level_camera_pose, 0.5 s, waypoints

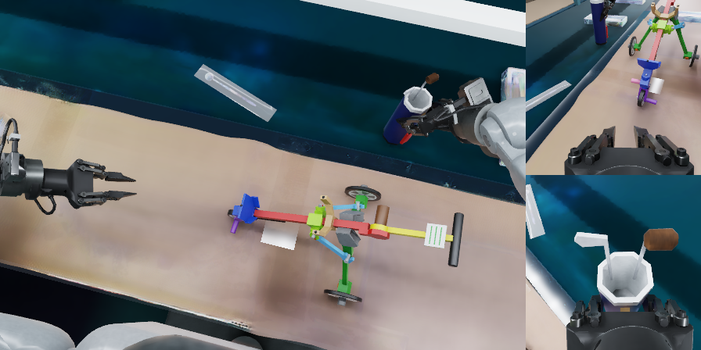R 327 931 426, -28 85 45, 85 0 53, 54. L -269 889 246, 79 61 10, 13 -1 -99, 28. Camera 1060, 0 96 29, 100 0 0
R582733356472585545585500553054 L433722311579561510513499401028

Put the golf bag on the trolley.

R580722354471580552555469578043 L433722311579560510513499401028
